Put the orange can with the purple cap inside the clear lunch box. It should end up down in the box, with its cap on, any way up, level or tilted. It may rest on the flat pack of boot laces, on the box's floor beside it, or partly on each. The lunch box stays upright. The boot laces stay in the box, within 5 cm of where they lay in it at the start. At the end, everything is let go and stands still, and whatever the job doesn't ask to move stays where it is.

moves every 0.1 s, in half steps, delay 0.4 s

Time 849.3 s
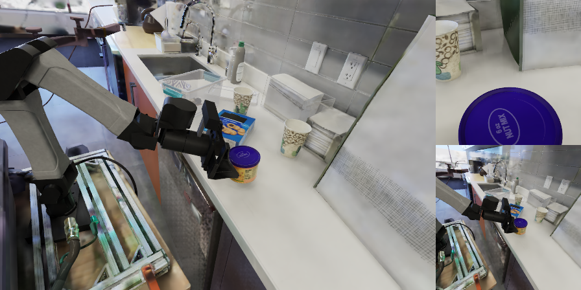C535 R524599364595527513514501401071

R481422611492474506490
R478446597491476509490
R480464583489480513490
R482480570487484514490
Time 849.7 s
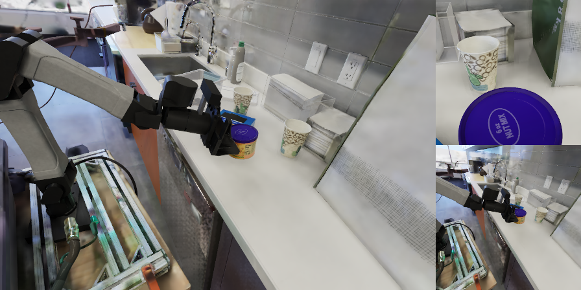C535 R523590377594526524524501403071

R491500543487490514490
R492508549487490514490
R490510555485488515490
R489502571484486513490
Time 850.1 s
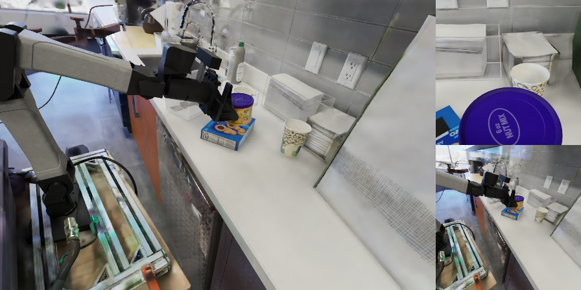C535 R519574397589523539541499409071

R491500556489488508490
R490496555488490506490
R488498556486490507490
R487492570484486508490
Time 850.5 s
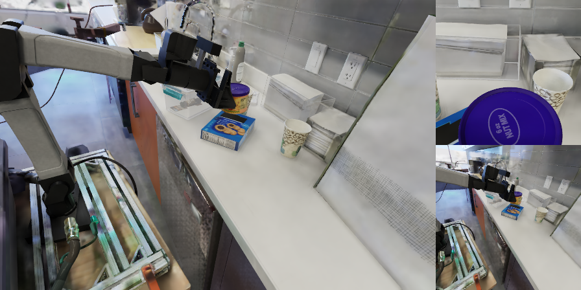C535 R517570406585527545548498412071

R490500555488490506490
R484502556486488507490
R484506556484488508490
R482502570484486508490
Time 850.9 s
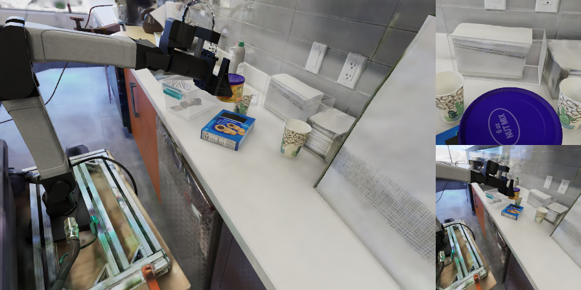C535 R514566416581529552555496417071

R486506555486490507490
R479508556485488506490
R478510557483488507490
R475506569482486505490
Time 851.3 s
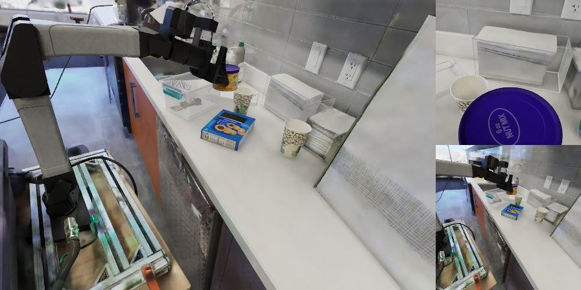C535 R510562426576531558562494422071

R481510555484490504490
R474514554482488505490
R474516554480488506490
R470512568479486504490
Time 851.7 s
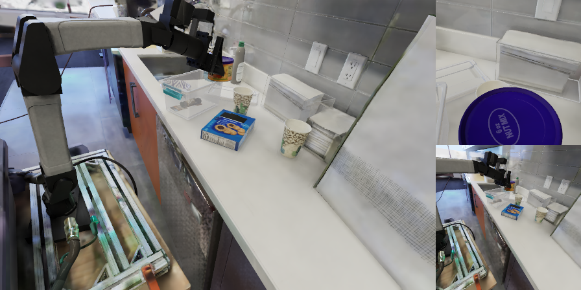C535 R506558436570533563568492428071

R477516550484490504490
R469522552482490505490
R468526551479490504490
R464520566479486502490
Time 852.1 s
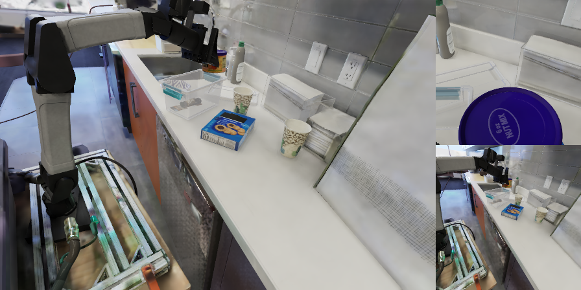C535 R501555446565535568575490434071

R474524550480490501490
R467538549479488502490
R464550548475488504490
R461552559473486505490
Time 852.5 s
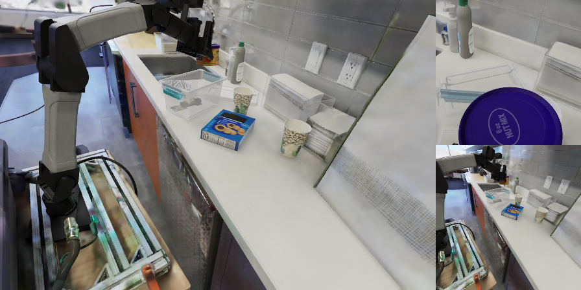C535 R495553456559537572580487441071

R467578553470488507490
R471604540465492511490
R482626521460496514490
R496634509461500516490
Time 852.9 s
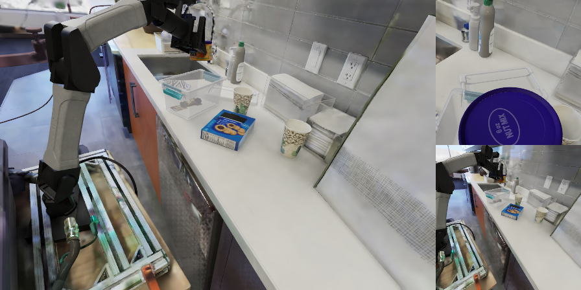C535 R488553465553540575584484448071

R503632501461502516490
R503626494463502515490
R503598494470502511490
R503590494472502510490
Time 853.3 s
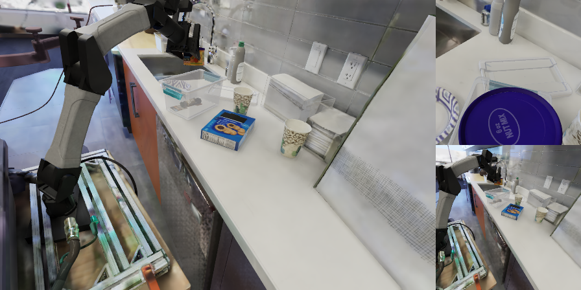C535 R483563473546550574588483456071

R503580492475502508490
R503574494478500509490
R503568492480500508490
R501568493480500508490
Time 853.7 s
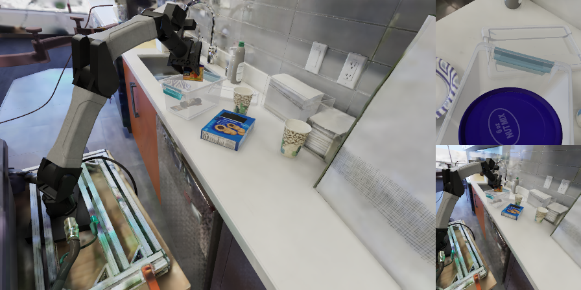C535 R483577474542562566590484458071

R499564494480500508490
R499560494481500507490
R501556493481500507490
R501552493483500507490
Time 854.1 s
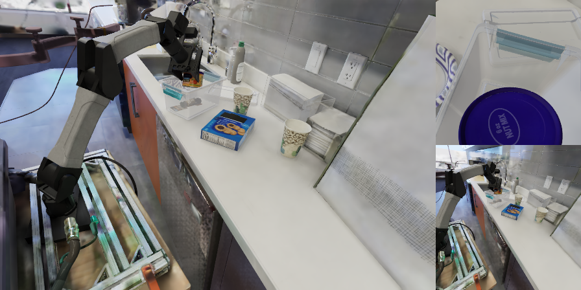C535 R483583474540567563590485459071

R501550493483500507490
R500552491483500507490
R498548492485500506490
R498542492485500506490
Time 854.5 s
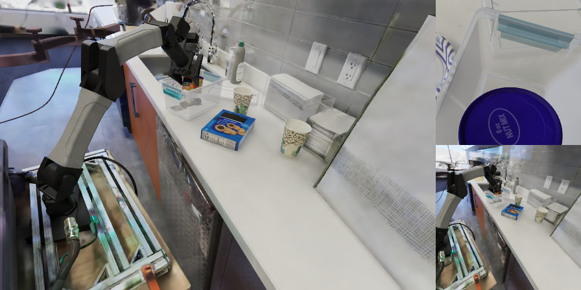C535 R483587473538570560590485460071

R499540494487500505490
R501540493487500505490
R500538491487500505490
R500538491487500505490
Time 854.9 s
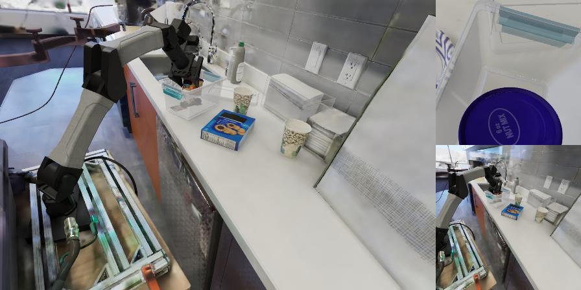C535 R483589473538572559591485460071

R499534494488500504490
R499524494492500502490
R500506496
R503494496
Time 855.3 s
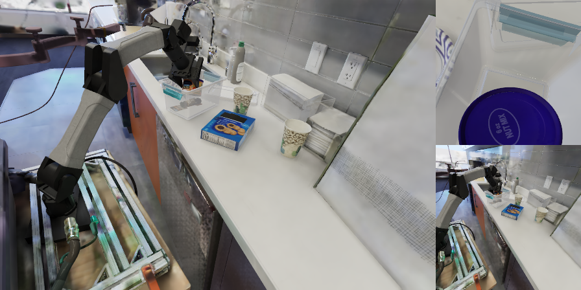C535 R483591473537573558591485460071

R503496496
R503494496
R501494497
R501496497
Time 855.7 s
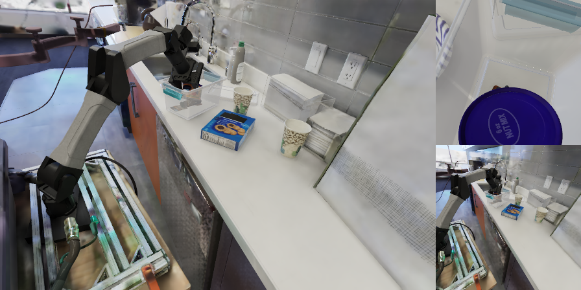C535 R482595473535576554591485461071

R501496497
R499496498
R500494500
R500494500
R500492500
R500492500
R500492500
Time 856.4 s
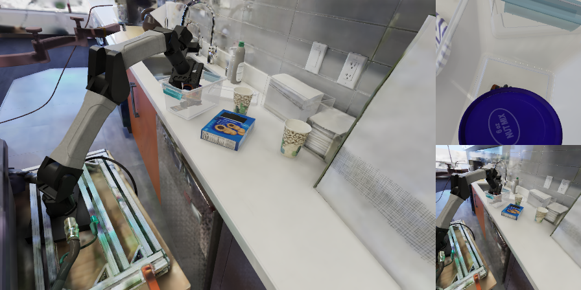C535 R483595473536576554591485461071

R500494500
R500494500
R500494500
R500494500
R500494500
R500494500502500499514
R500496500
R500496500
R499496503
R499502503
R497514504
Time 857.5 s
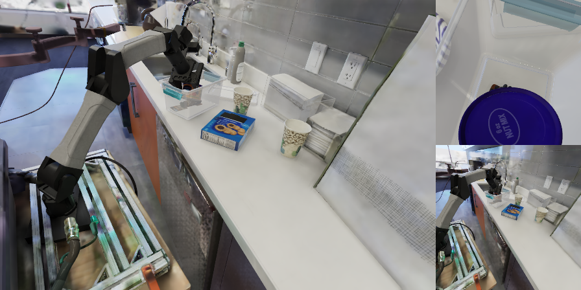C535 R483595472536576554591485461071

R496520502496498505500
R495514498496498505500
R493508495
R489494488
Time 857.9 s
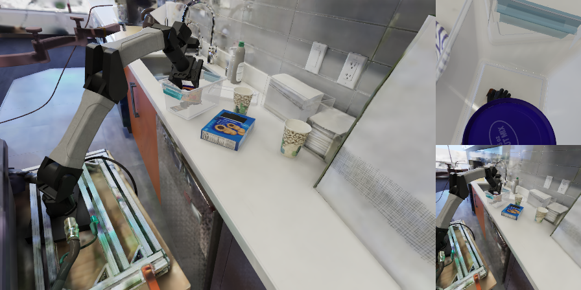C535 R483592472538574556590484460073

R485482481
R478462471498500501500
R473442462
R464416449504500498500
R457400439
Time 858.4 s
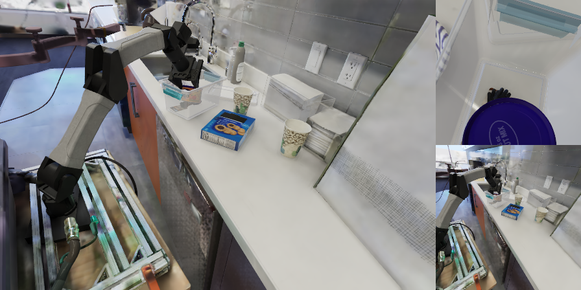C535 R483592472538574555590484460073

R450404429500500500500
R446418427496500502500
R457456443494500505500
R472484463492500506500
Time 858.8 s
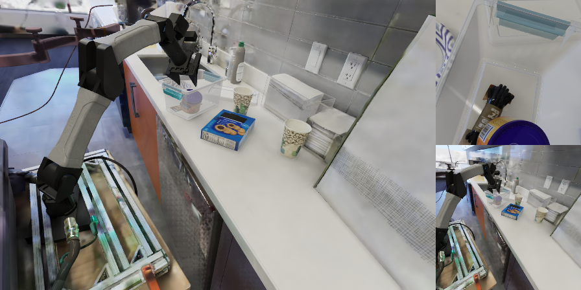C535 R480583468539573557590484460073

R484506479491500505500
R488518486489500506500
R489520488490500507500
R489518488490502507500
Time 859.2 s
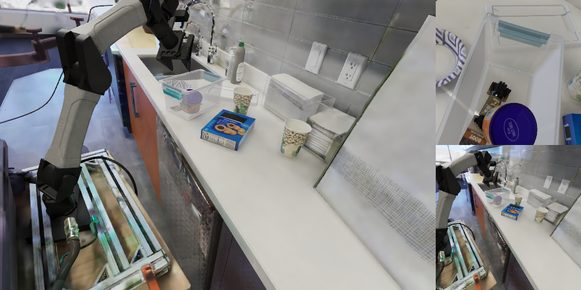C535 R475568460540569560590483460073

R491516491493500504500
R494510497
R498510501
R498504501
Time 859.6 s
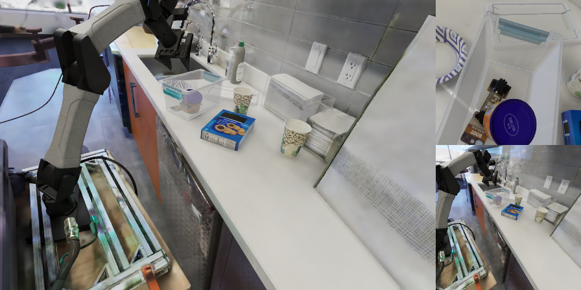C535 R474568458539571559590483460073

hold
hold
hold
R503496501
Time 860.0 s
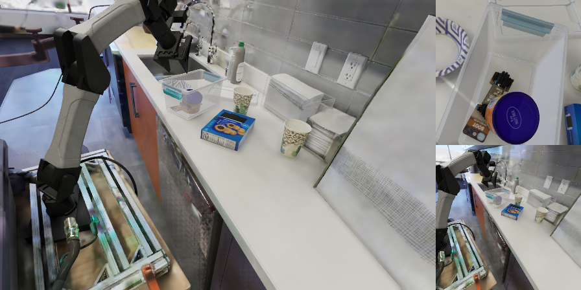C535 R473569457538573557591484461073

R503494501
R504492503
R504490503
R504488503
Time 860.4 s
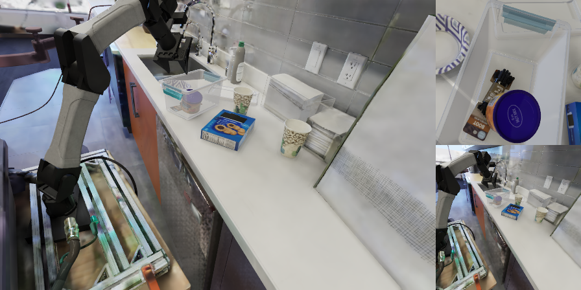C535 R473570457537573557591484461073

R504490503
R501490502
R501490502
R500492500
R500492500
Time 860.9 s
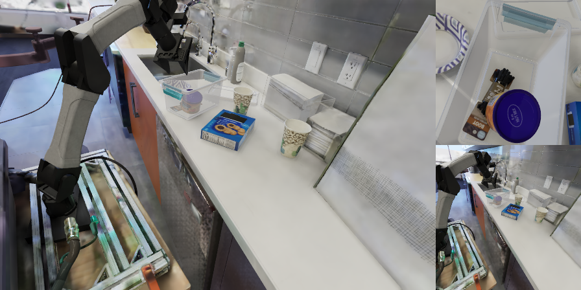C535 R473571457538574556591484461073

R499496498
hold
hold
hold
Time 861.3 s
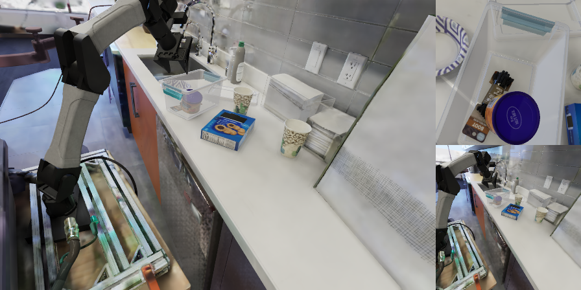C535 R473570458538573557591483461073

hold
R500504500
R500504500
R500504500
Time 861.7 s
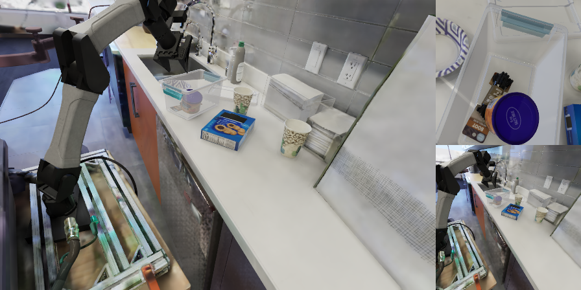C535 R473569457538572558590483461073

R500504500
R500504500
R500504500
R500504500
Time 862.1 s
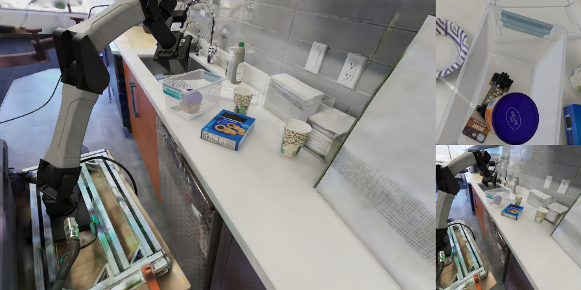C535 R473569457538572558590483461073

R500504500
R500504500
R500504500
R500504500
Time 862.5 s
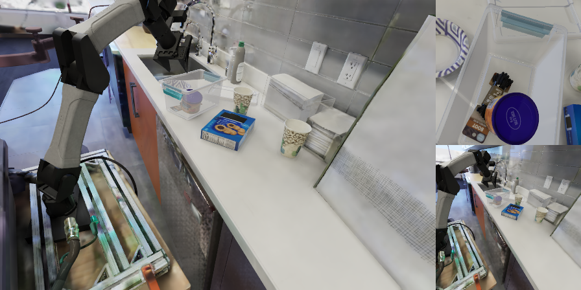C535 R473569457538572558590483461073

hold
hold
hold
hold
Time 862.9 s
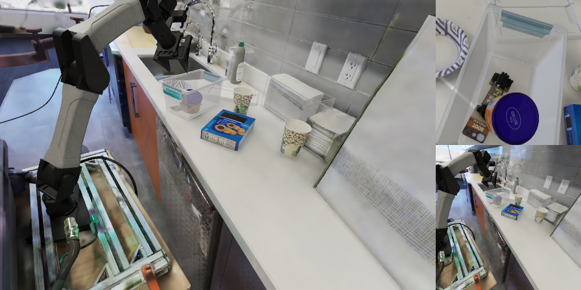C535 R473569457538572558590483461073

done
